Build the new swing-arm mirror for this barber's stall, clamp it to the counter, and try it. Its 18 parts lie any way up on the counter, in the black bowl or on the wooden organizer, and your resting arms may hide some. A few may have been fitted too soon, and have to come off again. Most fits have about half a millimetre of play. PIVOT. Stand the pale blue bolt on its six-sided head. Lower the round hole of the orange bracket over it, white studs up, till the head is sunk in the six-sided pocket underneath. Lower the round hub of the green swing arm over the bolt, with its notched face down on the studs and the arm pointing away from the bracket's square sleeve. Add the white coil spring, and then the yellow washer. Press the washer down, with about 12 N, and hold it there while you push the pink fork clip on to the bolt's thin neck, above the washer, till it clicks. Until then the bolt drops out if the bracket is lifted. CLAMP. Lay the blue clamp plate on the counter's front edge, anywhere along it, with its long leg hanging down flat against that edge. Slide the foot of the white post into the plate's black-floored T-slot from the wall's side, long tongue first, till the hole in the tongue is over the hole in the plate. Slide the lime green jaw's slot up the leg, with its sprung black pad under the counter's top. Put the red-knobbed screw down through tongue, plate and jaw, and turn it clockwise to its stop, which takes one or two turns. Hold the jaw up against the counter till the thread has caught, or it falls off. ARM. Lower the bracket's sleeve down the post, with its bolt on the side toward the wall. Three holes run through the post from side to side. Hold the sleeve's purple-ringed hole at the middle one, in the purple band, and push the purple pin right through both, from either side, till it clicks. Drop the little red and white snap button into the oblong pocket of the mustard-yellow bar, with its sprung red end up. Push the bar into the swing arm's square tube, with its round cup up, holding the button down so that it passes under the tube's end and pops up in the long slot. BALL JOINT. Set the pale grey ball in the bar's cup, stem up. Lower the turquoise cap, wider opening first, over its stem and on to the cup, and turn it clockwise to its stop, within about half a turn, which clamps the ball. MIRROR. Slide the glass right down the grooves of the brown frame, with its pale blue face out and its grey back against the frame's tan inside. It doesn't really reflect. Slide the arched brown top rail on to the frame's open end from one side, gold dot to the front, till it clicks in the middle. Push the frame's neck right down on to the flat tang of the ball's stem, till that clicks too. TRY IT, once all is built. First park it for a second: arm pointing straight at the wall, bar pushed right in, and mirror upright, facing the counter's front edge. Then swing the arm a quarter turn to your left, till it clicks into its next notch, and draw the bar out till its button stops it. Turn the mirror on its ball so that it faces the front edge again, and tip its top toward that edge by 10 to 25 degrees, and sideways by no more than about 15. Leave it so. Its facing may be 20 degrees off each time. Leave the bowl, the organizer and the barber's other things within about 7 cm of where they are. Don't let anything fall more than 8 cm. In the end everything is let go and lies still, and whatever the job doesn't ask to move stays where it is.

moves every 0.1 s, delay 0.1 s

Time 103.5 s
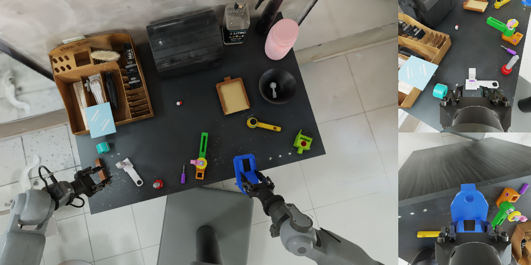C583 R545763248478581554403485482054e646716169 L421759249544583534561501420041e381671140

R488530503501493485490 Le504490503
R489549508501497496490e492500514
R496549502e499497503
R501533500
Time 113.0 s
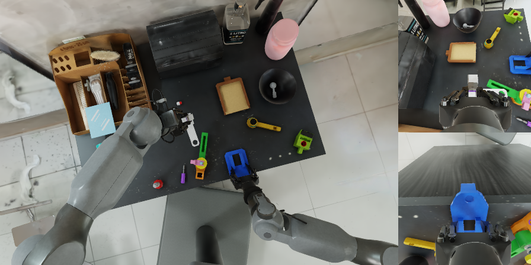C583 R541784254485583554403499476054e639711185 L501748294545586523531509405018e426648209

R502504499 L565525487494506493490
R502504499 L564527487495505493490
R502504499 L553538495497503495490
R502504499 L543548503499502498490
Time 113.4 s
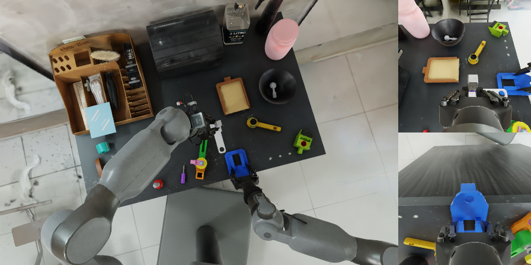C583 R541784254485583554403499476054e639711185 L525761290554583514525500403018e436655220

R502504499 L528538505
R501504499 L520522503e509520514
R501504499 L511505505e500511506
R502504499 L506500501
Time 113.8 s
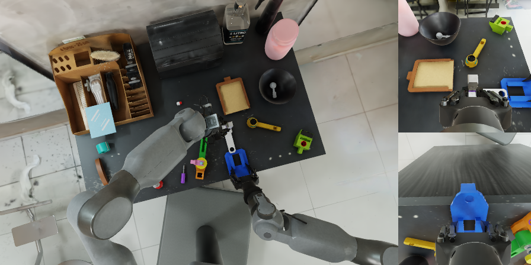C583 R541784254485583554403499476054e639711185 L533773291553584513524499403018e442663227

R502504499 L503496501
R502504499 L502497501
R502504499 L502497501
R502504499 L503497501
R502504499 L502497500
R502504499 L502498500
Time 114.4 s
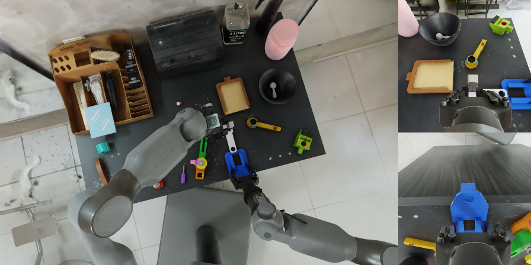C583 R541784254485583554403499476054e639711185 L533773292554583513524500403018e442664228

R502504499
R502504499
R502504499
R502504499
R502504499 L502501497500499499490
R502504499 L503503495500499498490
R502504499 L503503491
R502504499 L502502490
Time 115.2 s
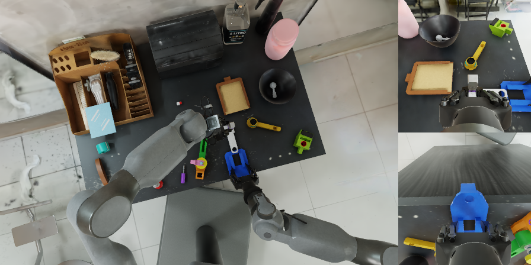C583 R541784254485583554403499476054e639711185 L534773291555582514525499403018e441664227

R502504499 L503501488
R502504499 L503500488
R502504499 L503501485
R502504499 L505501482
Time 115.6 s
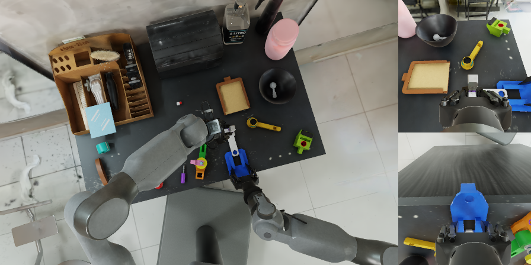C583 R541784254485583554403499476054e639711185 L535773286555582514525499403018e440663227

R502504499 L505500482
R502504499 L505500481
R502504499 L505502480
R502504499 L504504481
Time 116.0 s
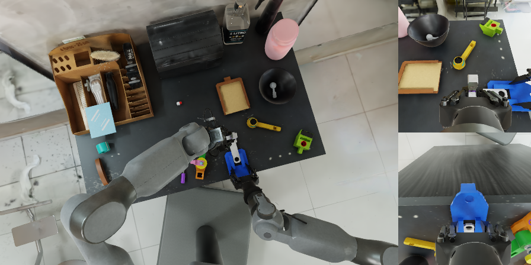C583 R541784254485583554403499476054e639711185 L537773280555582514525500403018e439661225

R502504499 L504503483
R502504499 L502503484
R502504499 L502503488
R502504499 L502503490
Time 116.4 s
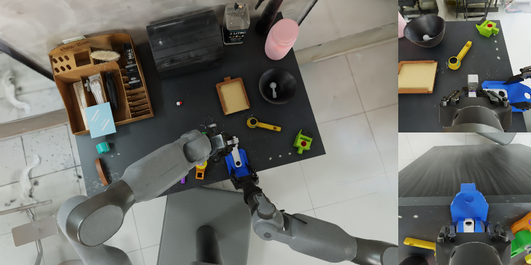C583 R541784254485583554403499476054e639711185 L537773277555582516526501403018e438660225

R502504499 L502503491
R502504499 L502503491
R502504499 L503503491
R502504499 L503503491
R502504499 L502503491
R502504499 L503503491
R502504499 L503503489
R502504499 L501503492499501501490
